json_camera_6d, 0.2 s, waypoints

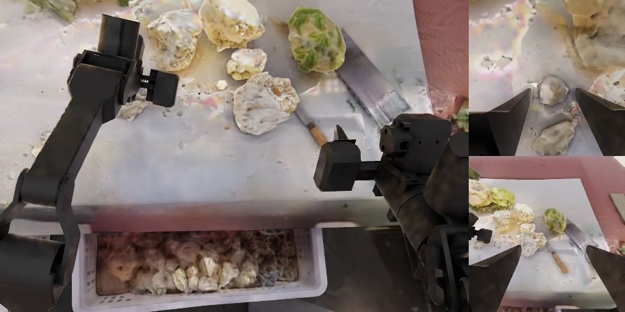R 184 -31 537, -12 -62 78, 99 -2 14, 86. L -200 -153 798, -4 -24 97, 98 20 9, 60. Camera 779, 14 -24 -96
{"right": {"position": [0.184, -0.031, 0.537], "rotation": [0.071, -0.784, -0.616, 0.990, -0.018, 0.137], "gripper": 0.086}, "left": {"position": [-0.200, -0.153, 0.798], "rotation": [0.213, -0.950, -0.228, 0.976, 0.198, 0.090], "gripper": 0.060}}

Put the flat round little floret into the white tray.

{"right": {"position": [0.184, -0.031, 0.537], "rotation": [0.071, -0.783, -0.618, 0.990, -0.018, 0.137], "gripper": 0.086}, "left": {"position": [-0.200, -0.155, 0.803], "rotation": [0.216, -0.949, -0.232, 0.976, 0.201, 0.088], "gripper": 0.060}}
